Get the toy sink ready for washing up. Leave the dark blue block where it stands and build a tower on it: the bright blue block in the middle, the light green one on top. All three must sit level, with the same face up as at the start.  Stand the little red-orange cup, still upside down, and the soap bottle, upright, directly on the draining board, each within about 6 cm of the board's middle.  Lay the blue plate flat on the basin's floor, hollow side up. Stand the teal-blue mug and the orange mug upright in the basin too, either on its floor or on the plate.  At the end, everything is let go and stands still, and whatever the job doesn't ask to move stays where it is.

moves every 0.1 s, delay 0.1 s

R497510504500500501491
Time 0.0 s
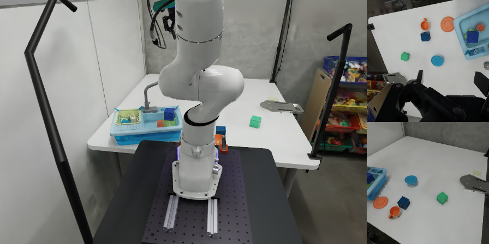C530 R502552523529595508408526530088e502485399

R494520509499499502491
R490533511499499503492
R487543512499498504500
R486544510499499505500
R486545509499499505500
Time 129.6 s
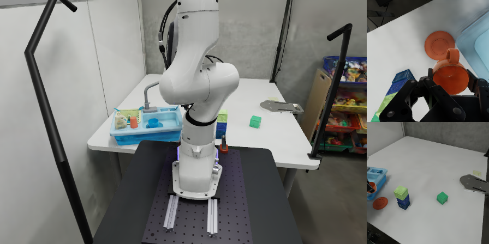C530 R511646515506599509416500554058e507488448

R472483515499510499490
R470486518499510499490
R470488520498510499490
R465489524498511499490
R471492520498509499490
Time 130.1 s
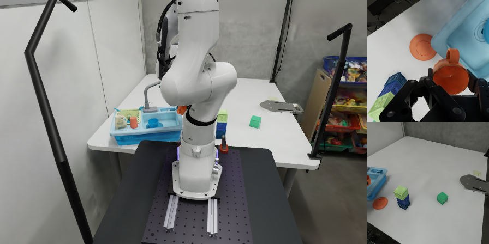C530 R499641522506599508423500564058e504488446

R468501520498510499490
R466510520498511498490
R462517523498513498490
R470517519498510498490
R477528515498510498490
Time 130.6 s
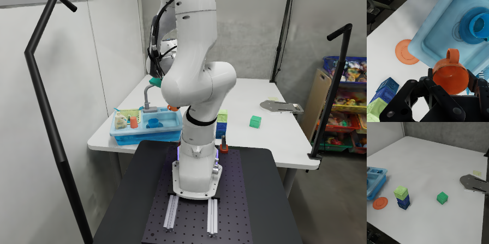C530 R488639528506599508429498571058e500489448

R484539511497511498490
R486545510498512498490
R488540510499510498490
R491538508500507498490
R494534507500505499490
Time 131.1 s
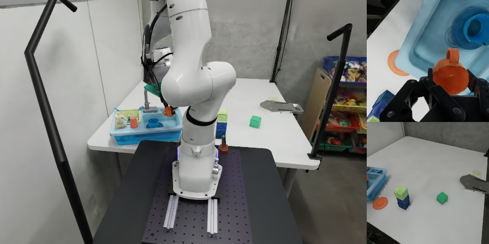C530 R481650530508600505437501578058e491496457

R496530505500503500490
R496527504
R497523504
R497520505
R496517505
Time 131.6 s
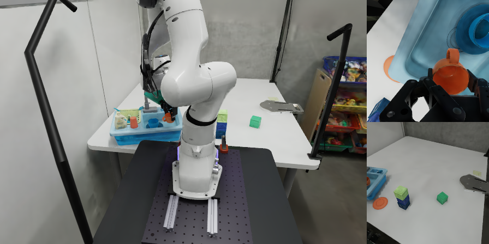C530 R481659530509599505439501579058e487501463

R496516504
R496516504
R496516503
R496514504
R496511504
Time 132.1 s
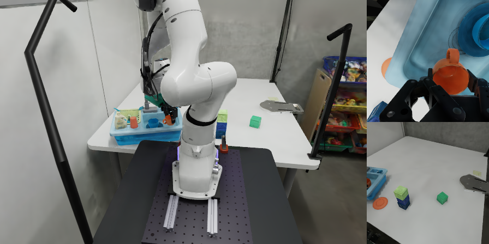C530 R482662530509599505439501579058e486503466

R496509504
R495507504
R495506504
R495506504
R497506503
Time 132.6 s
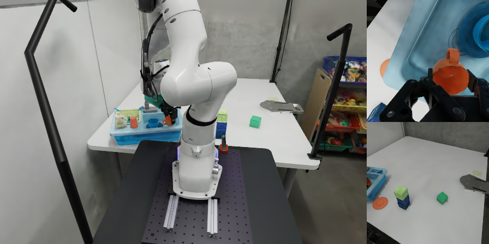C530 R481664530509599505439501579058e486505467

R498504502
R499503501
hold
hold
hold
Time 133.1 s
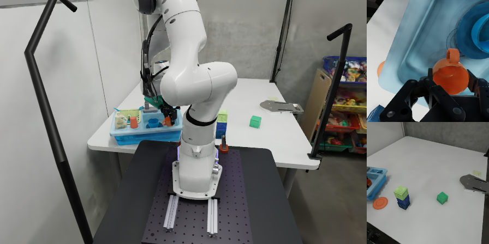C530 R481666531509600505440501580058e485506468

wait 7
R499503501
R497507503
R497512503
R498517504
R499517503
R501515502
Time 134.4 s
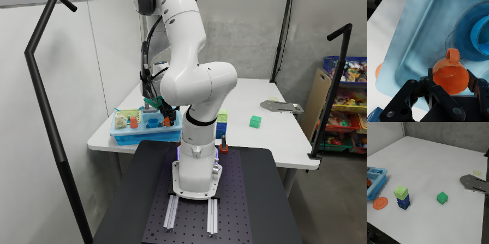C530 R480667531508600505440501580058e485507469

R501512501
R500510501
R500507501500501500514
R500505502500501500513
R500504502500501500513
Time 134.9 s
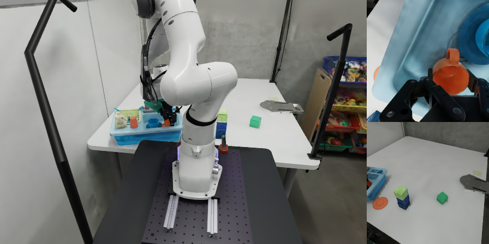C530 R480670531509599505440501580061e484509471

R499503503500500500507
R500503502
R500503502
R500503501
R500502501
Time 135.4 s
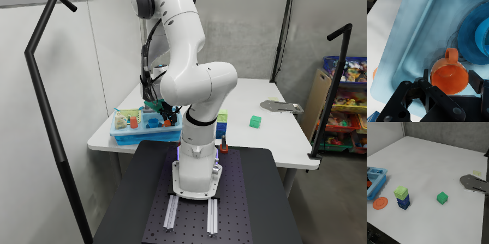C530 R480671531509599505440501580071e484510472

hold
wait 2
R502490494
R504481488
R504464486
R505448483
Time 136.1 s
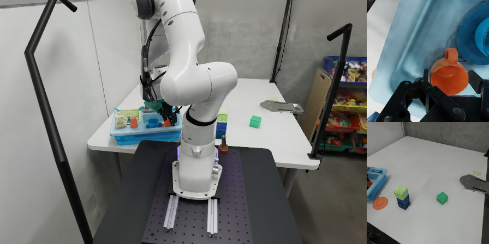C530 R480671531509599505440501580071e484509471

R506430481
R506417476
R504434476
R504432471
R506431467
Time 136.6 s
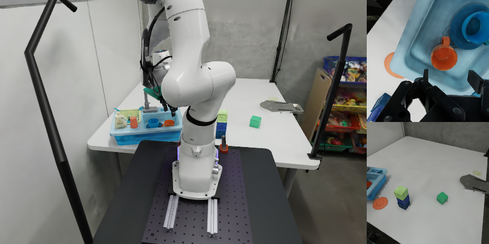C530 R481651531509599507440500580071e490497458

R506447471
R504463475
R503480478
R503492481
R503497484
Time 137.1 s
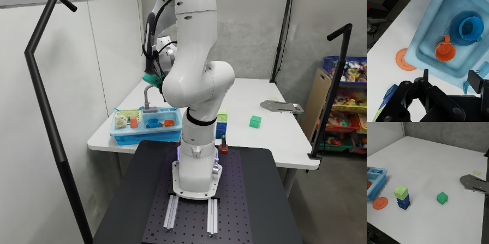C530 R482636527508599507440499580071e499488445

R502497489
R501496494
R501496498
R500497500
hold
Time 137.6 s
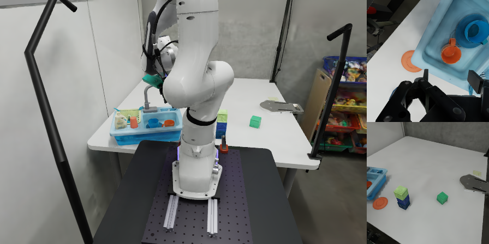C530 R482635523509599505440501580071e501487443

hold
hold
hold
hold
hold
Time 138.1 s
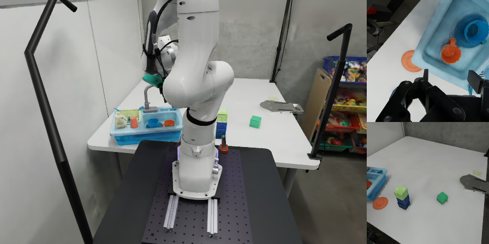C530 R482635523509600505440501580071e501487442

hold
hold
hold
hold
hold
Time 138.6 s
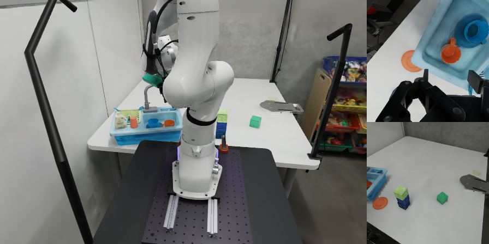C530 R482635523509600505440501580071e501487442

hold
hold
hold
hold
hold
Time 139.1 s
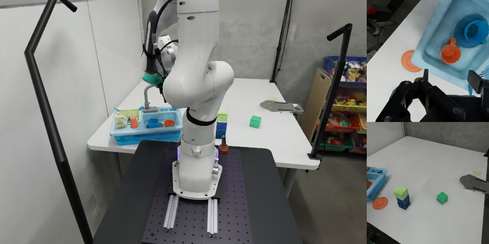C530 R482635523509600505440501580071e501487442

done
